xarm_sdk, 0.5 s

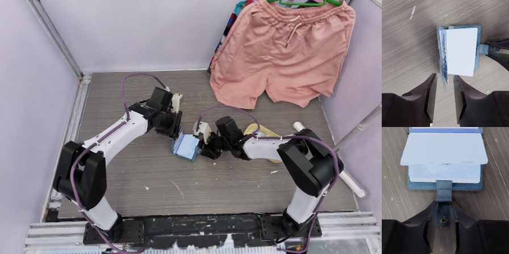R 296 -20 19, 26 71 -65, 93 -37 -4, 20. L 335 93 106, 35 -35 -87, -41 -89 19, 24. Camera -94 29 904, 49 0 -87, -3 -100 -1
right.set_servo_cartesian([296.3, -20.2, 19.2, -176.9, -49.1, 65.9])
right.set_gripper_position(185)
left.set_servo_cartesian([335.2, 93.5, 105.9, 167.6, -27.2, -18.8])
left.set_gripper_position(228)

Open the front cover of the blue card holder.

right.set_servo_cartesian([302.0, -21.8, 19.2, -179.2, -49.5, 66.6])
right.set_gripper_position(0)
left.set_servo_cartesian([345.8, 88.5, 104.3, 168.6, -26.8, -18.3])
left.set_gripper_position(236)
